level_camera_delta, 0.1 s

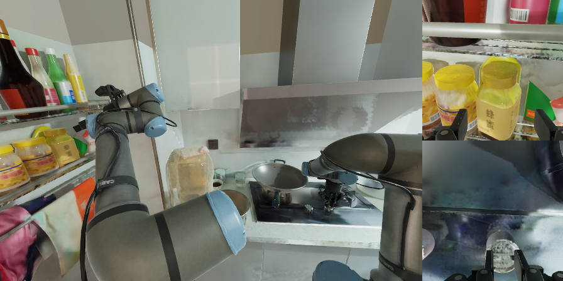R 670 683 762, 1 100 1, 100 -1 -4, 25. L -489 98 572, -94 33 -7, -7 0 100, 71. Camera 757, -2 30 95, 100 6 0

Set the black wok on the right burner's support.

R501497500500500500499 L500500500500500500501
